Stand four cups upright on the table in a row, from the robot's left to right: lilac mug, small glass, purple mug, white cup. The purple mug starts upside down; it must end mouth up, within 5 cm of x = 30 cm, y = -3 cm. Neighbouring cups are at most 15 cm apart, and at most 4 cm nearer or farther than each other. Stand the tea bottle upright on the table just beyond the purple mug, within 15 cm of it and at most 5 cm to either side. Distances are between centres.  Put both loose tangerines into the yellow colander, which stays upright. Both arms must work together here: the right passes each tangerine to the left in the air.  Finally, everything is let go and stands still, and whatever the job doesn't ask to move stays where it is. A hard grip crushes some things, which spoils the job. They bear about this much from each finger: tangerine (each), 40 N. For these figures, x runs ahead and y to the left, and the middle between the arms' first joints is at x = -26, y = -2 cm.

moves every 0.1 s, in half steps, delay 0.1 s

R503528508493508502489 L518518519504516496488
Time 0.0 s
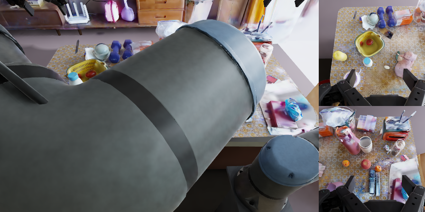C547 R593559403497588548600502502088 L424561397499588548600500502087

R504558517487514502489 L536534538508534491488
R507598531478524504489 L560560565514558488489
R507614534473528503500 L572568576516568485500
R510630539469534504500 L585582588519578482500
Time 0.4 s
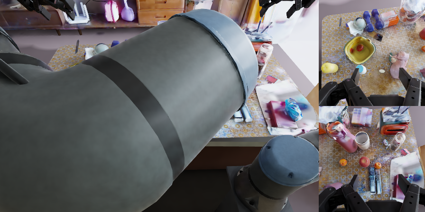C547 R594573407501592538599503490077 L433569406519584551596494474076

R510634539466536504500 L586582589520580481500
R511638542465538506500 L589586592520584481500
R509638541462540506500 L588584591520584481500
R509636541462542506500 L586584589520584481500
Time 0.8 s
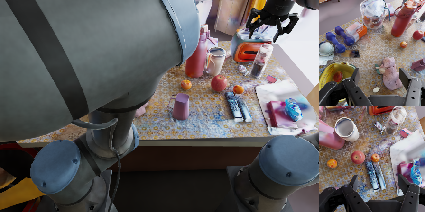C547 R596600415504599513593501464077 L450586424557572539565490424076

R509636541461542505500 L585582588520582481500
R509636541461542505500 L580578581519578482500
R509636541459542506500 L576572577518576484500
R508632539462544506500 L561558561516564485500
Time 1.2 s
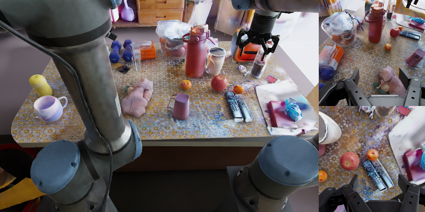C547 R597622422502600491582493444077 L463598437576562517526495404076

R509628538462542506500 L549548550514556488500
R506608532466536504500 L525526526507530493500
R507592528472530504500 L511512512503514497500
R502550515485516502500
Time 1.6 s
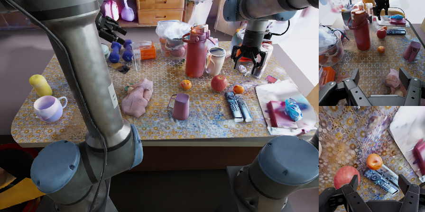C547 R599643428494595469567481428077 L469604443582557501502500400076

R502522507494508500500
hold
hold
hold
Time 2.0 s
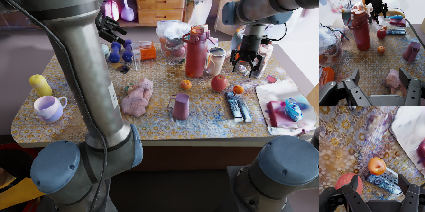C547 R599645429493594468565480427077 L469604443582557501502500400076

R500524492
R501546484
R499572475
R497580473
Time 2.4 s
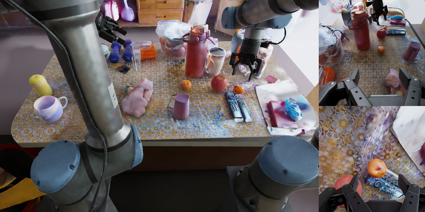C547 R599653426493595468565480427077 L469604443582557501502500400076

R496576475
R496564478
R496536486
R498516493
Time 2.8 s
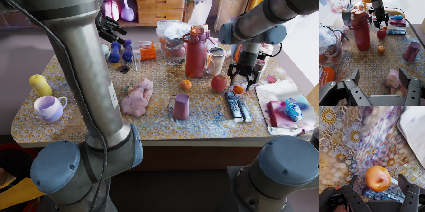C547 R598662423493595468565480427077 L469604443582557501502500400076

hold
hold
R499502499499500501460
R499502499499500501460
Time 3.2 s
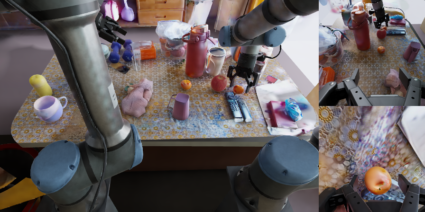C547 R598662423493595468565480427077 L469604443582557501502500400076

R500500500500500500460
R501500501500500500460
R501500501500500500460
R500500500500498500460
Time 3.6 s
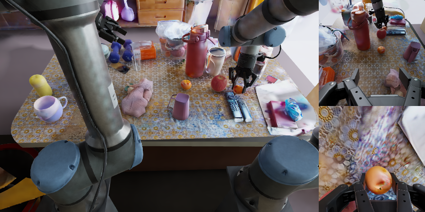C547 R598663423493594468565480427048 L469604443582557501502500400076

R500500500500500500460
R499474499
R497448500
R486418482
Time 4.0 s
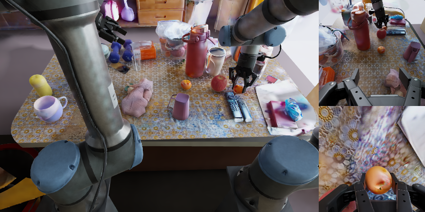C547 R598659422493594468565480427048 L469604443582557501502500400076

R477408466
R460406437
R448412423503498503490
R424424431506494508490
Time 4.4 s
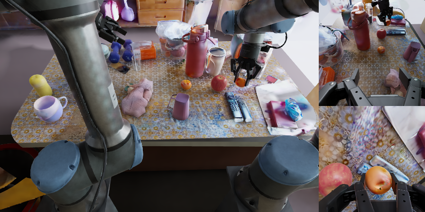C547 R592643413493595468565480427048 L469604443582557501502500400076

R407434451511490515490
R385448484515486522490
R370456504520482526490
R358460520521480530490
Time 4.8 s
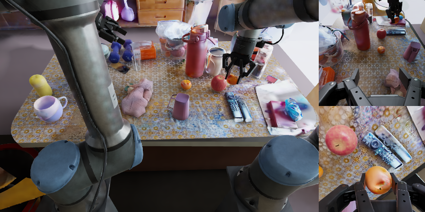C547 R574633408484596476572494431048 L469604443582557501502500400076

R357462521521480530490
R355462523521480530490
R355462523521480530490
R355462525523478531490
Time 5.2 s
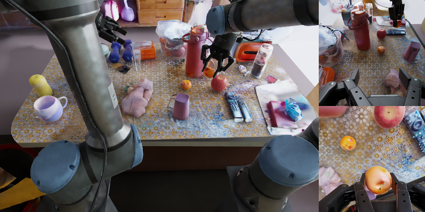C547 R548626412469594485579517442048 L469604443582557501502500400076

R357464527523478531490
R359470537523478531490
R362472545524478533490
R364474560526476537490
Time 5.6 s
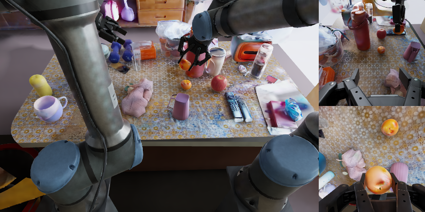C547 R519620420450586495580544459048 L469604443582557501502500400076

R367476566527474538490
R368480572527474538490
R369480573527474538490
R373480571527474538490
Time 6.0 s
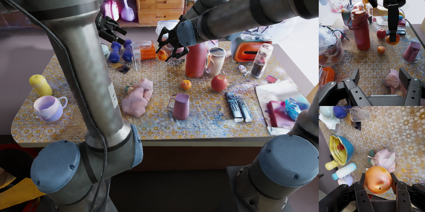C547 R499616431433574499573565478048 L469604443582557501502500400076

R379480568526474537490
R395484556523478531490
R412486547520482526490
R450492525512490514490
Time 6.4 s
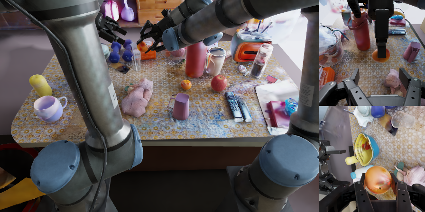C547 R478613443419558498558581500048 L469604443582557501502500400076

R479496511505496507490
hold
hold
hold
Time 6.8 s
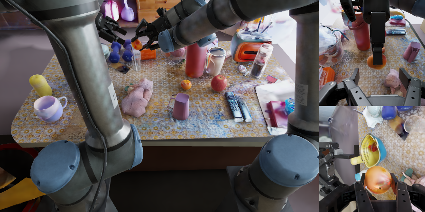C547 R477613444418557498557582501048 L469604443582557501502500400076

hold
L518512501
L538522502
L560536503
L564540501
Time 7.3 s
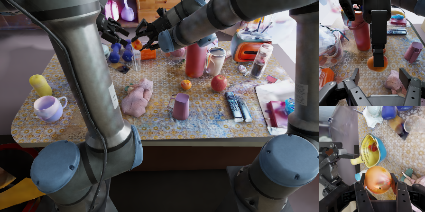C547 R477613444418557498557582501048 L474607444582557502502500400076

L557538500
L547530499
L527516500
L513508498
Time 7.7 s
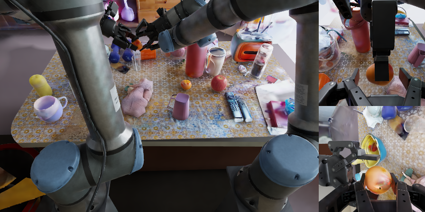C547 R477613444418557498557582501048 L482613444582557501502500400076

hold
hold
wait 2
L501500499500500500472
L501500499500500500472
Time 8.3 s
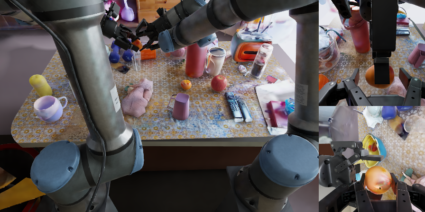C547 R477613444418557498557582501048 L482613444582557501502500400068

L500500500500500500473
L501498501501500501488
hold
hold
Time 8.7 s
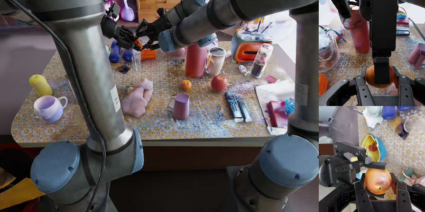C547 R477613444418557498557582501048 L482613444582558502502500400049

hold
R499500499501500499529 L500498500500500500460
R500500500501500499529 L500498500500500500460
R524486500500500497529 L500498500500500500460
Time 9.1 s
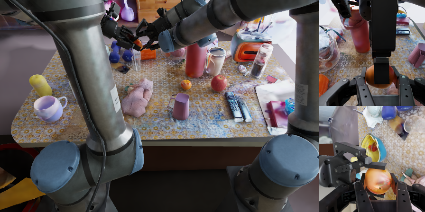C547 R477613444418558498558582502060 L483613444582558501502500400047

R550470499500502497524
R588464496501506487510 L470502500502502504490
R606474491505508477500 L443506500502502507490
R622504481507514460500 L404520499504506520490
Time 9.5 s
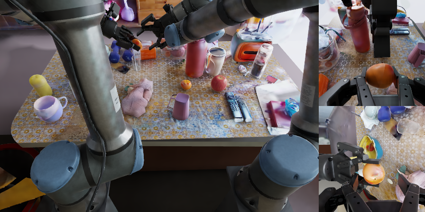C547 R490609443422563500563578500077 L478613444581559501501501400047

R625528475507518450500 L391534498503510530490
R623556468508522440500 L375550498503514541490
R620568466510522439500 L372558498504516547490
R609584464511524437500 L371568499505518551490
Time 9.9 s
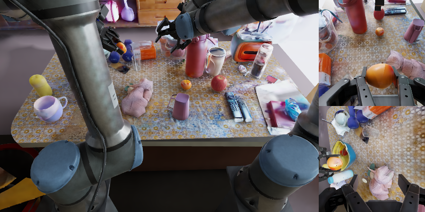C547 R514619437453587514588548493077 L455622443562578497491502400047

R603592464510524439500 L371570499505518551490
R586602467508524440500 L377570499505518548490
R579606469507522442500 L380566499504516547490
R560594476507518450500 L399558498503514538490
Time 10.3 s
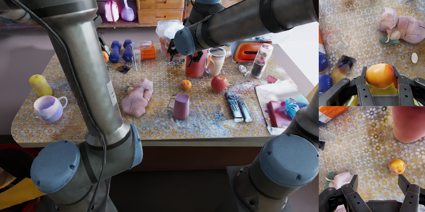C547 R530637432491597523597514481077 L433634443536593494480502402047

R550582478506514457500 L413550497503510532490
R528546487503508476500 L452528497501506517490
R512520492501504490500 L480514498500502508490
hold
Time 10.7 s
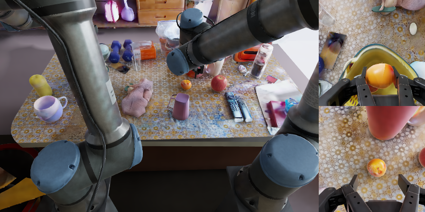C547 R535645429506597525597500477077 L425638443525597494476500403047

hold
hold
hold
R502522507 L500522500
R504544514 L500542500
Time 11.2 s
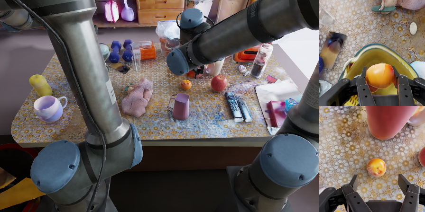C547 R535647430506597525597500476077 L425640443525597494476500403047

R507572519 L499568499
R507580519 L499574499
R506576517 L499574499
R505564515 L500566500
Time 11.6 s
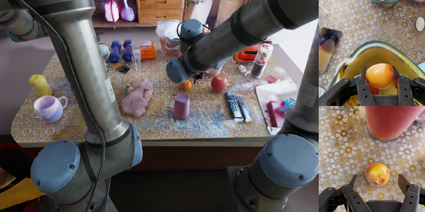C547 R536659433506597525597500476077 L425651443525597494476500403047

R503536508 L500552500
R500516503 L500540500
L500520500
L500510497
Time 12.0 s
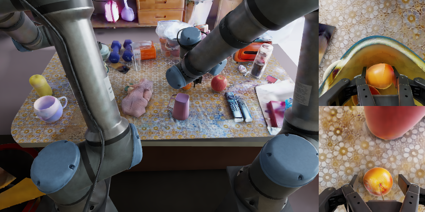C547 R536663434506597525597500476077 L425658443525597494476500403047

hold
hold
hold
hold
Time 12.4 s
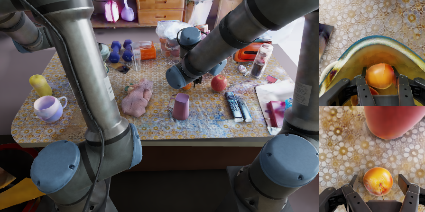C547 R536663434506597525597500476077 L425658443525597494476500403047

R500500500500500500460 L499500501500500500514
R500500500500500500460 L499500501500500500514
R500500500500500500460 L499500501500500500514
R500500500500500500460 L500500500499500499509
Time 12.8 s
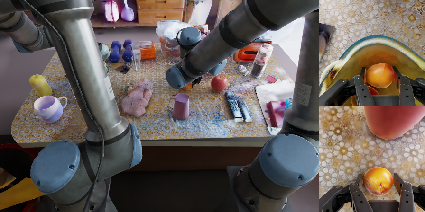C547 R536663434506597525597500476052 L425658443525597494476500403061

R500500500500500500460
R500500500500500500460
R500500500500500500460
R491472495499498504490 L500472500
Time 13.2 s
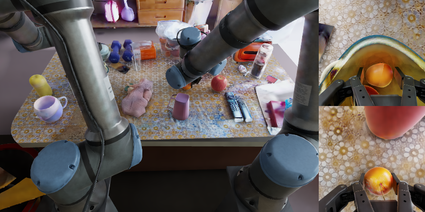C547 R536663434506597525597500476051 L425658443525597494476500403061

R482446490499498507490 L501444499
R455414487497492519490 L508404500500498494500
R436406488497490527490 L517386502501496490500
R406400499495484541490 L536374503499492480500
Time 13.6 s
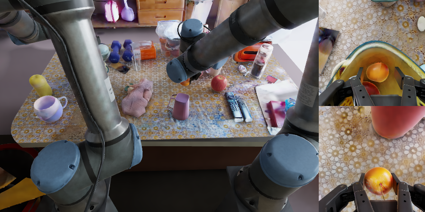C547 R527649432493597523597512481051 L427642443530595494478500403061

R391406507494482551490 L550374502497490473500
R379410520493478558490 L571384502497486462500
R377412523493478561490 L585394502496484456500
R377416532490478561490 L605408501495482449500
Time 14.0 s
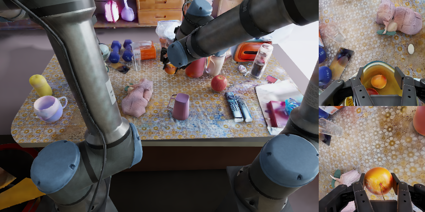C547 R506632435456589515589545492051 L440623443552585495486502401061

R377418534490476561490 L613416500495480446500
R380422537492478560490 L616424500495480449500
R386424537493478556490 L613428500495482452500
R404436532494484546490 L599442501495486463500
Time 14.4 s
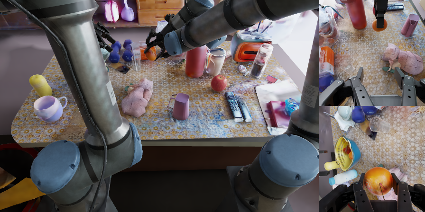C547 R484618441426567503567574500051 L460610443576565500499501400061

R421446528495486538490 L585452502497490470500
R457472515497494521490 L550472499498494485500
R483490509498496509490 L523486499498498493500
L504498498
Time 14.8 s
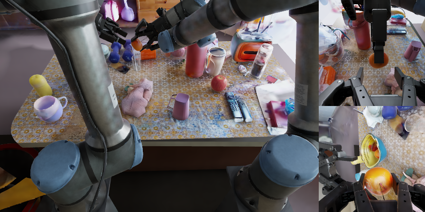C547 R477613443418557498557582501051 L468605443582557502502500400061

hold
hold
hold
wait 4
L520508499500500500515
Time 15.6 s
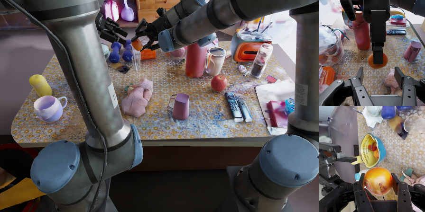C547 R477613444418557498557582501051 L469605443582557502502500400061

L540518498500500500515
L559530500500500500515
L562536500
L557534500
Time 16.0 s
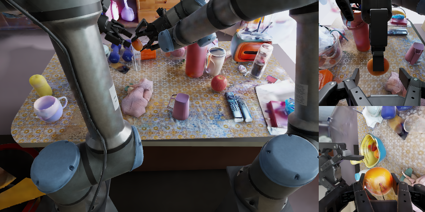C547 R477613444418557498557582501051 L477609443582558502502500400076

L547532499
L524520500
L511512499
L500504500
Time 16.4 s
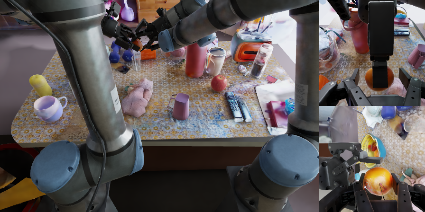C547 R477613444418557498557582501051 L483613443582558502502500400076

L500504500
hold
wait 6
L500500500500500500472
L499500499500500500472
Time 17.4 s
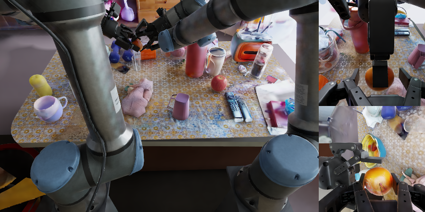C547 R477613444418557498557582501051 L483613443582558502502500400067

L499500499500500500473
L499500499500500500488
hold
hold
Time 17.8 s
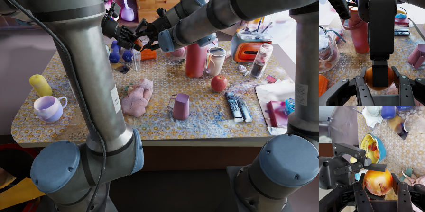C547 R477613444418557497557582501051 L483613443582558502502500400049

hold
R500500500500500500526 L500500500500500500460
R500500500500500500526 L500498500500500500460
R527484500501500499526 L500498500500500500460
